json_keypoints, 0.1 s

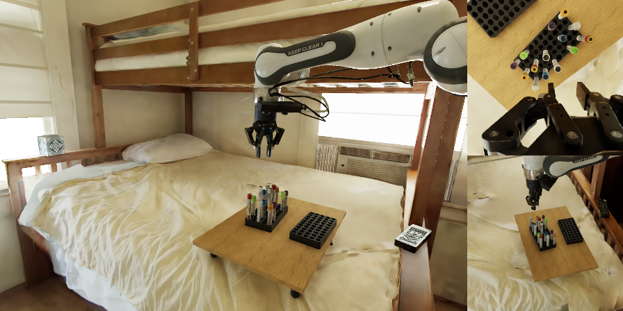R 721 -68 437, -1 0 -100, 47 88 0, 34. Camera 194 599 617, 69 -69 -22, -70 -71 3
{"arm": {"points": [722.2, -68.7, 557.3, 708.5, -92.3, 437.3, 733.9, -44.1, 437.3]}}

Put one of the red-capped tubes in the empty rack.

{"arm": {"points": [720.7, -69.5, 555.4, 707.0, -93.3, 435.4, 732.5, -45.4, 435.3]}}
